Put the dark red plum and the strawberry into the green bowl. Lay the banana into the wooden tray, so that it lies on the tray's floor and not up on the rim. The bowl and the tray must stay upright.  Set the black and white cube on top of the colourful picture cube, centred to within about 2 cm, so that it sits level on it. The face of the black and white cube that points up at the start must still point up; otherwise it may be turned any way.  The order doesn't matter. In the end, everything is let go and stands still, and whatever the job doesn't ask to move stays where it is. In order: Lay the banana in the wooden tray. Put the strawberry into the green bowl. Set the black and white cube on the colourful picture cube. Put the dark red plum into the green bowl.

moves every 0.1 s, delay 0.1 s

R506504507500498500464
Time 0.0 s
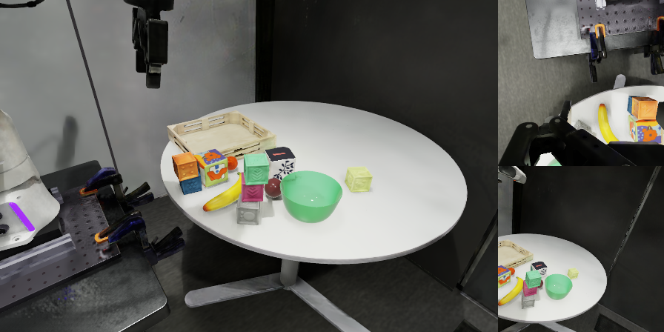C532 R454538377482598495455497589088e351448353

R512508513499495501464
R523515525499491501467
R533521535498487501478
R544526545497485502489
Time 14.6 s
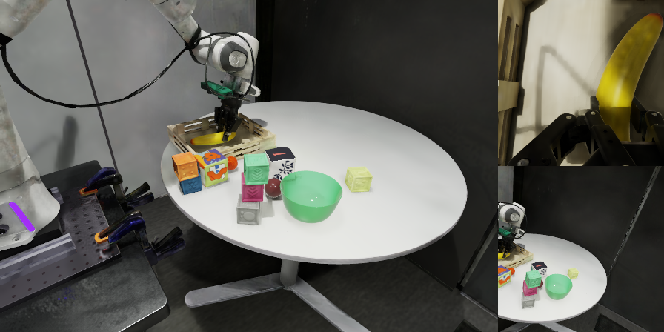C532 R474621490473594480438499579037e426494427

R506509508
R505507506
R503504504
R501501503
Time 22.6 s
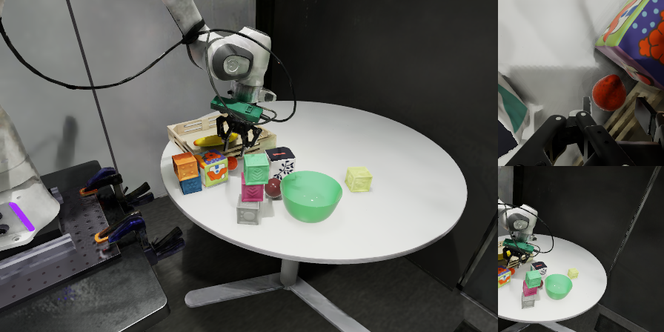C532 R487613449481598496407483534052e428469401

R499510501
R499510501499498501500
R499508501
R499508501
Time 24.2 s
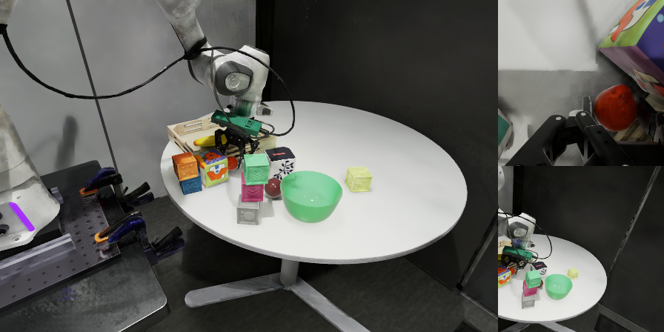C532 R484624449478597491407482530052e432476404

hold
R500499498
R500499498
R500500497
R500500497
R499499497
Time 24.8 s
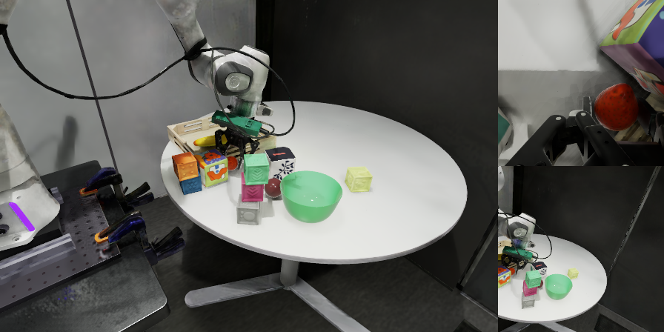C532 R485624449478597491406482530052e432476405

R499499498
R499499499
hold
hold
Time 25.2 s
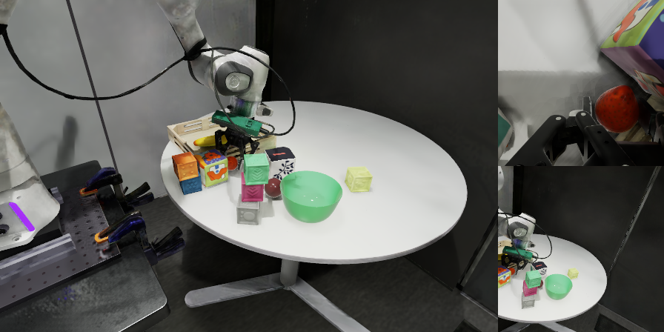C532 R485624449478597490406482530052e432476405

hold
hold
hold
R500500500501499501460
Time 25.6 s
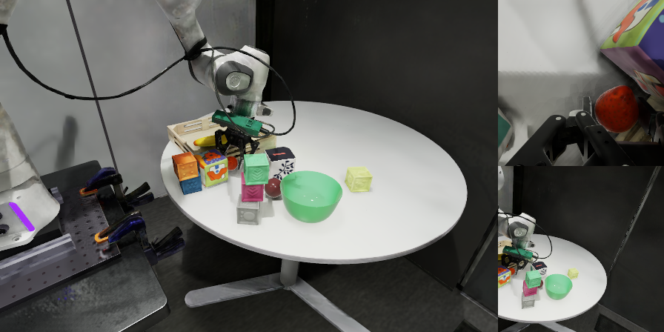C532 R485624449478597490406482530052e432476405

R500500500501499500460
R500500500501500500460
R499500500500500500460
R499500500500501500460
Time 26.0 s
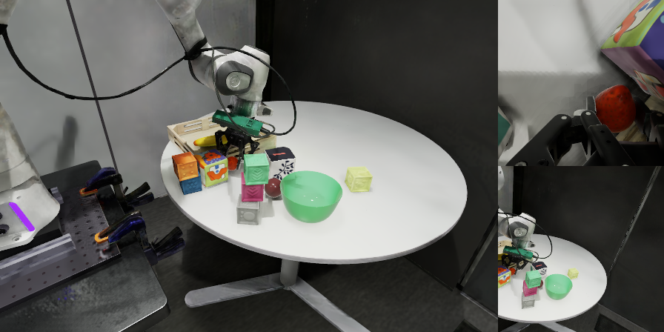C532 R485624449478597490406482529044e432476405

R499499500500501500460
R501493501
R503487501
R508472500
R512458498
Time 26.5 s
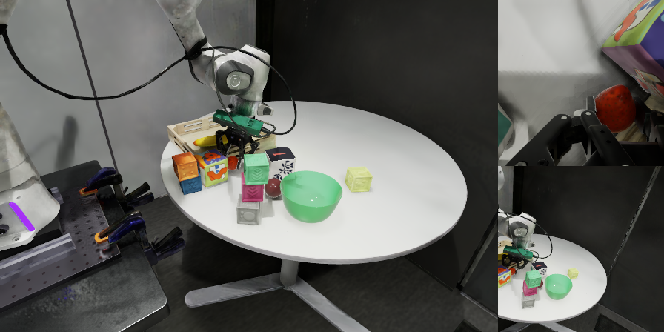C532 R485624449478597490406482529044e432476405

R520442490501500500490
R526431483502498499490
R533430471502497498490
R537434461503496496490
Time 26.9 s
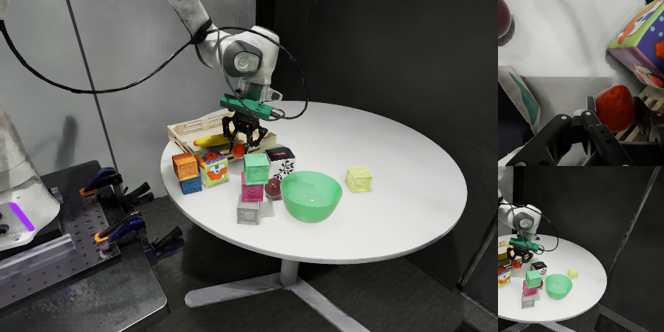C532 R492610447479597490406482528044e429471401

R539445452503494496490
R540455446503493495490
R540463442502493495490
R541469440502493495490
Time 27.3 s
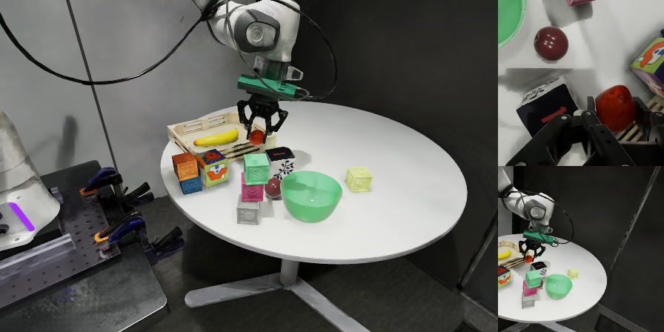C532 R505594434483598494404485523044e426464393

R541471440502493495490
R542471440502492495490
R543475440502492495490
R544479440502492494490
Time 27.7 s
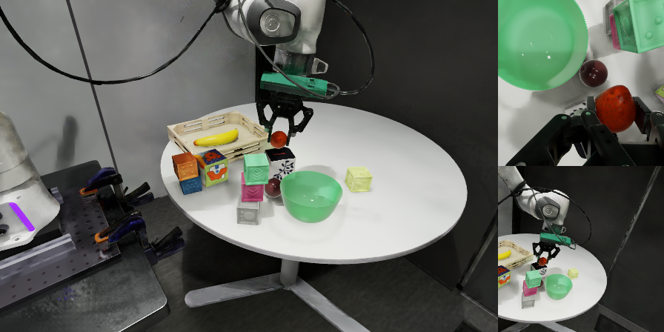C532 R517587418488599496402489518044e427462387

R542495444502492494490
R540510448502492494490
R533529463502493494490
R528543477502493494490
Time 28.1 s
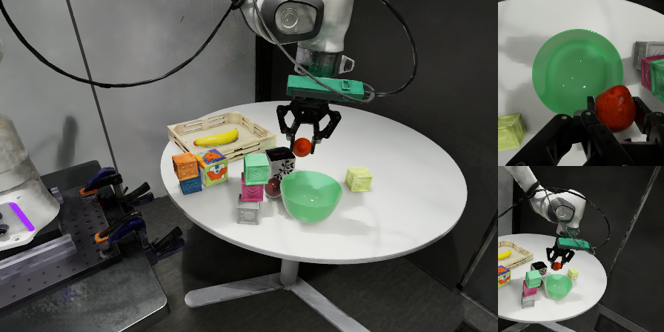C532 R530583397494600498401494510044e429463380

R520545491502494494490
R515542500502495495490
R511526504502497496490
R509513505502498496490
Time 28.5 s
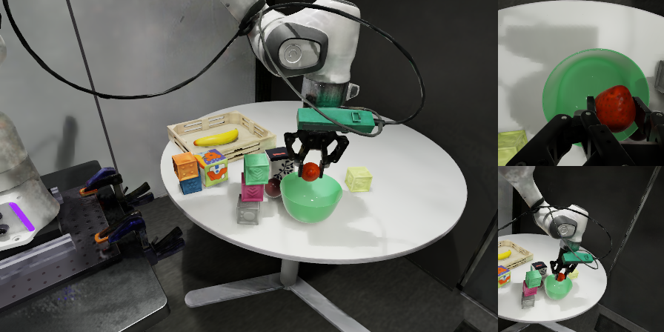C532 R534596392496600498400497504044e435468379

R509502505502499496490
R508498505502499497490
R507498505502499497490
R506498504502500497490
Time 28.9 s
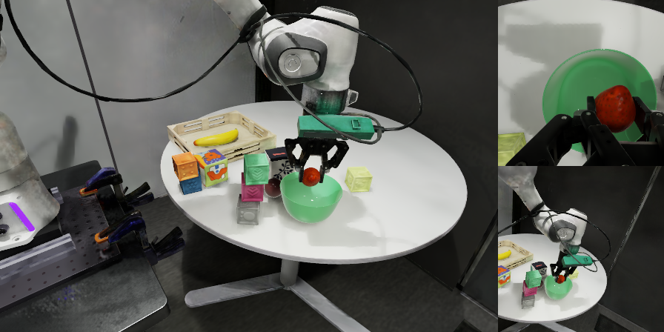C532 R535598392498600498400498503044e436470379

R505499504502500498490
R502500502
hold
hold
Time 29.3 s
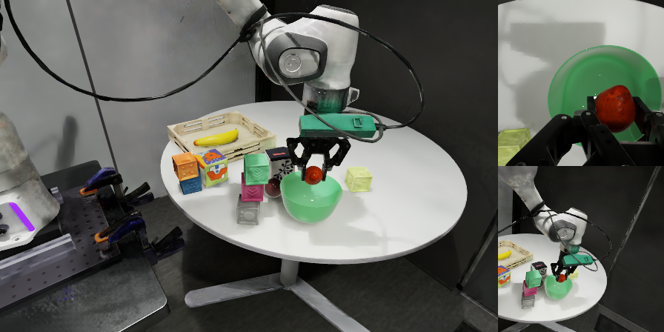C532 R536598393499600500400499503044e436470378

hold
hold
R499501501
hold
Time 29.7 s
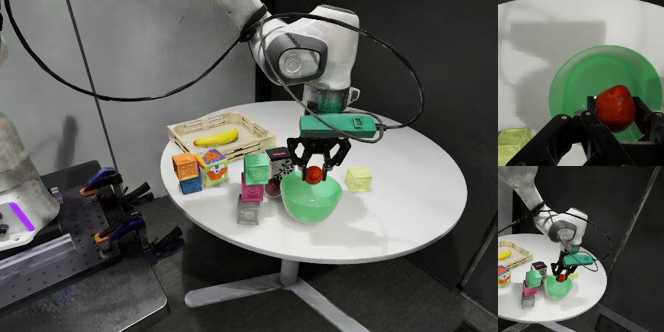C532 R536597393500600500400500503044e436470378

hold
hold
R499510499
R500519498
R500532497
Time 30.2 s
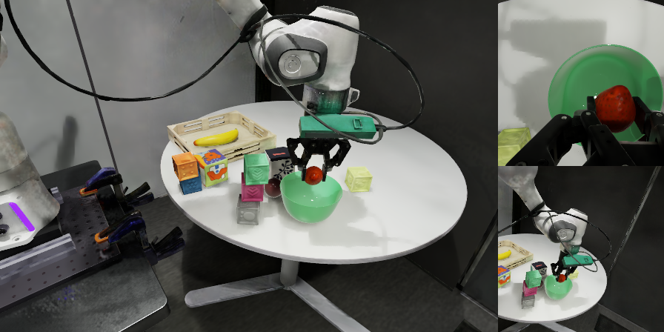C532 R536598393499600500400499503044e437470378

R500542497
R500547497
R501548498
R502541499
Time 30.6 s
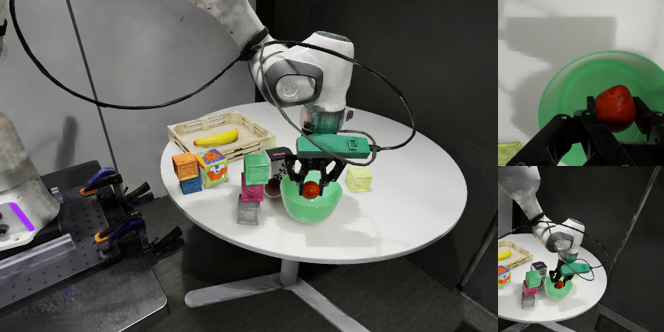C532 R535610392499600500400499503044e441475379

R504534500
R507524501
R508516501
R508509501
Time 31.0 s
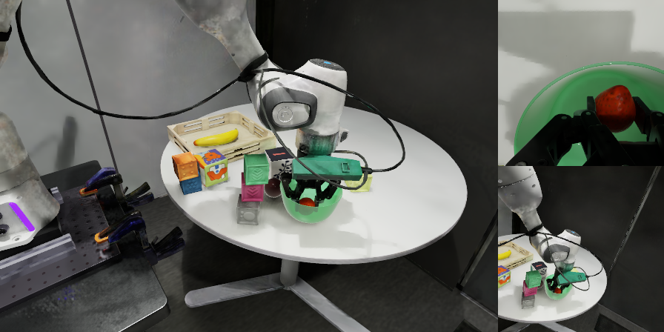C532 R534621392499600500400499503044e445481379

R507503501
R506500501
R506499501
R505499501
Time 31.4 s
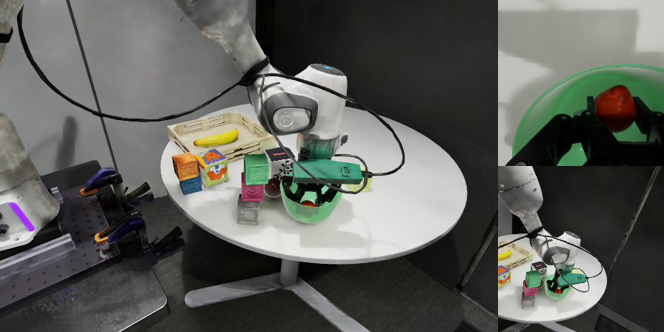C532 R535622392499600500400499503044e446482379

R505500501
R504500501
R502501500
hold
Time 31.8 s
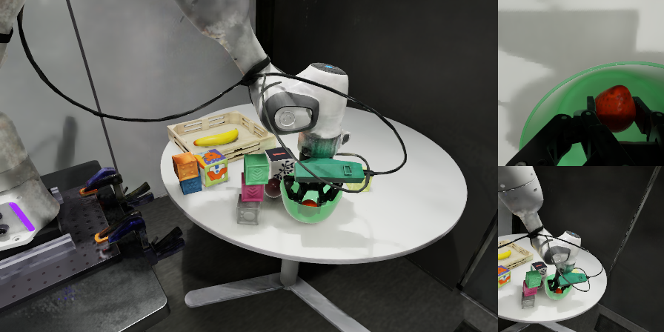C532 R536622392500600500400500503044e446482379

hold
hold
hold
hold
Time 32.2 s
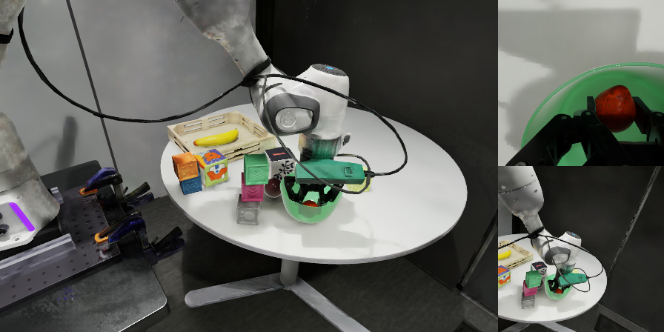C532 R537622392500600501400500503044e446483379

hold
hold
hold
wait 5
R500499500500500500514
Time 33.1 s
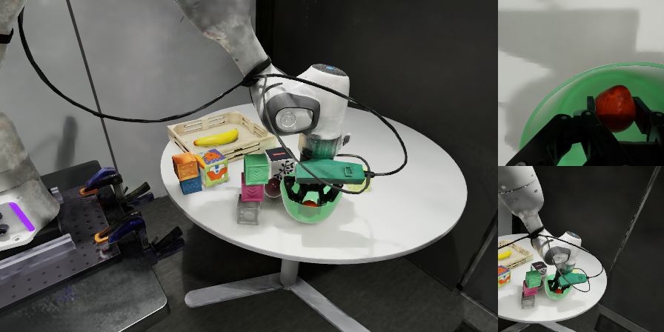C532 R536622392499600500400499503044e446483379

R500499500500500500509
R500499500500500500509
hold
R499491500
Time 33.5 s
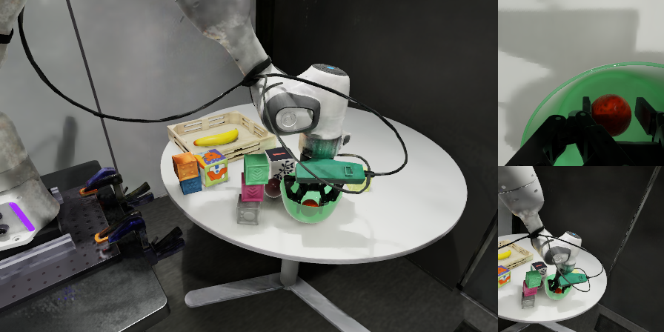C532 R536622392499600500400499503052e446483379

R499484500
R498470502
R497458505
R493446512500506500500
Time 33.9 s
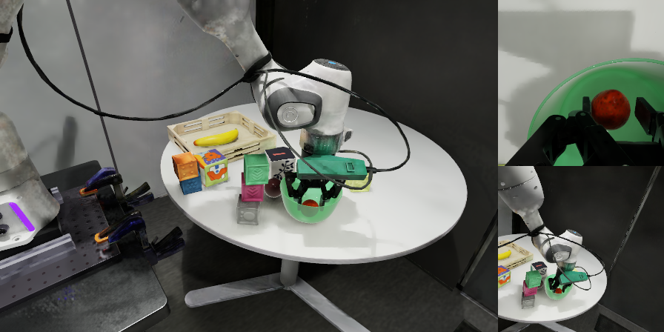C532 R537619393499600501400499503052e445481379

R489440519500512500500
R483444531499524500500
R477451542499532500500
R472466551499539500500
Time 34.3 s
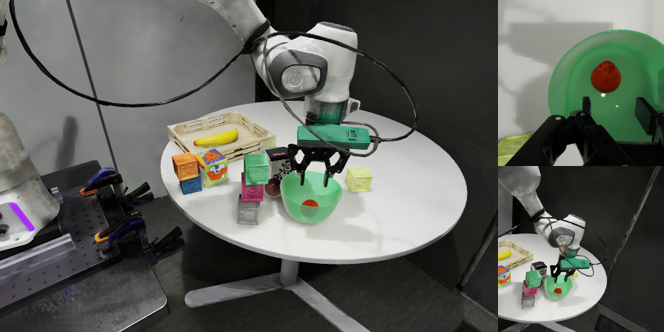C532 R538603398500600501401500514052e439474381

R470478555499544500500
R470490555499546500500
R471498554499547500500
R473503551499548500500
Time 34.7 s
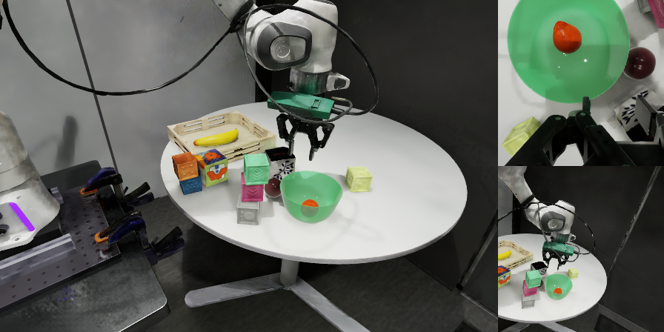C532 R531595417500600501414499552052e433469388

R476505549499548500500
R480505542499547499500
R484506537499545499500
R488507528499539499500
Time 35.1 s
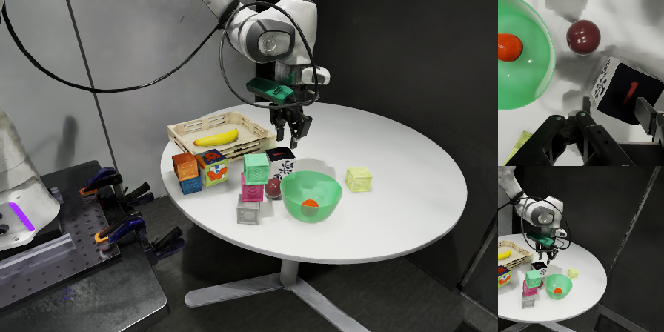C532 R524596433499600500445499584052e430468396

R492508522499532499500
R497507512500522499500
R501506505500514499500
R504505500500509498500
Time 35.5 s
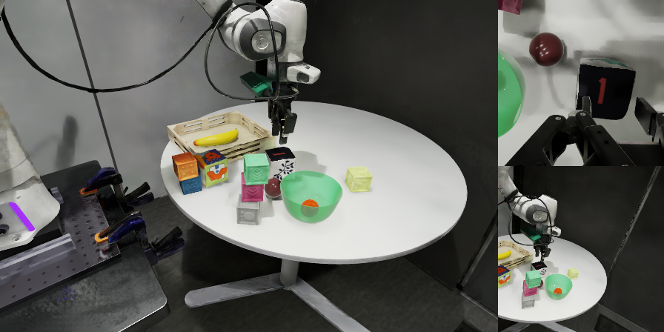C532 R520596440499600500468499595052e428469400

R505504498499506498500
R505504499499505498500
R504504500500504498500
R503504501500503498500
